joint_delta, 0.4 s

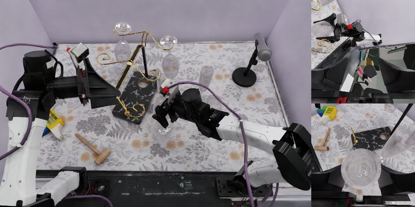R joints 46 77 39 15 -8 -2, 262 2 161, 53 76 -38, 82 -58 -1, 75. L joints -3 58 77 -50 71 -40, 161 126 411, 23 -96 -17, -31 -24 92, 91. Camera -190 3 940, 52 2 -85, 0 -100 -2

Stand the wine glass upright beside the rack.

R504503480533504495459 L500500500500500500501
